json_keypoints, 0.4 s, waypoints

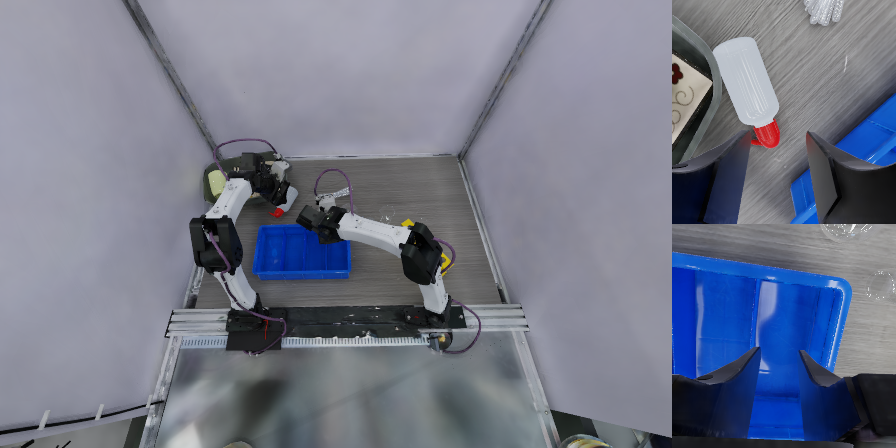R 270 38 120, 56 -2 -83, 12 -99 10, 33. L 438 238 139, 45 -44 -78, -69 -72 0, 48. Camera -165 6 966, 50 2 -87, -1 -100 -3
{"right": {"points": [202.7, 40.9, 218.9, 266.8, 64.7, 116.8, 273.0, 12.2, 122.2]}, "left": {"points": [383.6, 290.6, 231.7, 414.4, 213.5, 138.7, 461.6, 262.4, 138.6]}}

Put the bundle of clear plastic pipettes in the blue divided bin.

{"right": {"points": [263.5, -103.4, 231.6, 303.1, -54.4, 126.1, 328.1, -101.2, 127.1]}, "left": {"points": [458.5, 159.9, 172.8, 469.3, 67.0, 90.1, 529.4, 99.7, 89.6]}}
